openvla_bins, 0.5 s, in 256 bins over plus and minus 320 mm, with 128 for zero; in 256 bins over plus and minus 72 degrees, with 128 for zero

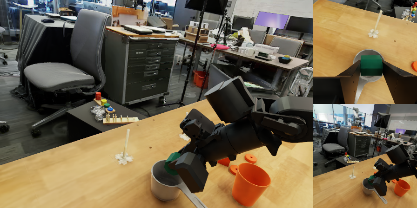R 47 130 449, -70 44 57, 45 -35 82, 35. Camera 414, 13 -89 -44

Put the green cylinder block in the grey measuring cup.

123 135 135 128 128 128 84
